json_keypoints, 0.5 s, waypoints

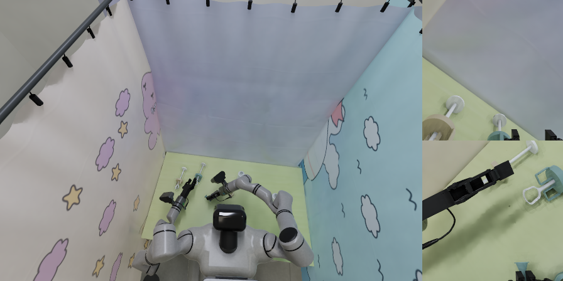R 301 97 55, -5 60 -80, 69 -56 -46, 6. L 389 204 115, 92 -34 -21, -12 -75 65, 40. Camera -91 44 1321, 55 3 -84, 4 -100 -2
{"right": {"points": [306.2, 24.9, 150.8, 291.8, 104.5, 61.2, 309.8, 89.8, 49.0]}, "left": {"points": [279.0, 244.3, 140.3, 385.4, 181.6, 134.1, 392.8, 226.6, 95.1]}}

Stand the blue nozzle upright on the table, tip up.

{"right": {"points": [280.8, -4.9, 137.8, 271.4, 87.4, 61.1, 268.1, 73.4, 47.2]}, "left": {"points": [279.1, 244.5, 140.5, 385.5, 181.8, 134.2, 392.9, 226.8, 95.3]}}
